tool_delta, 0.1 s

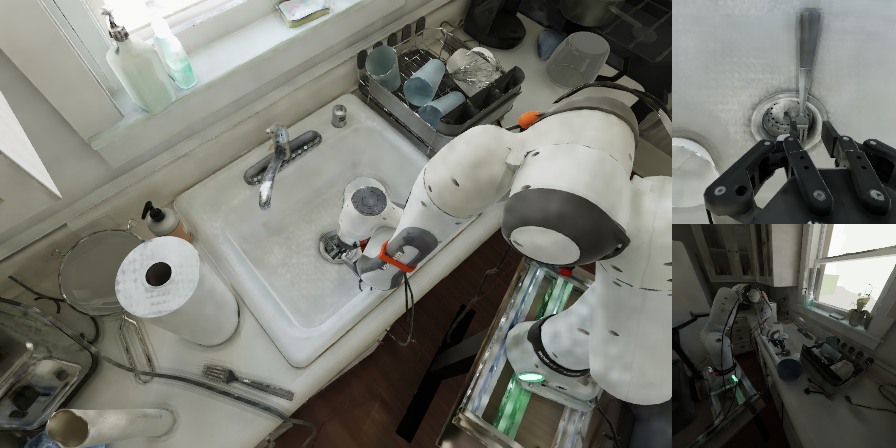R 30 959 414, -12 98 13, -73 0 -69, 27. Camera 835, 1 89 46, 100 -1 0

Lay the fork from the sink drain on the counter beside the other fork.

R502500511500501500499
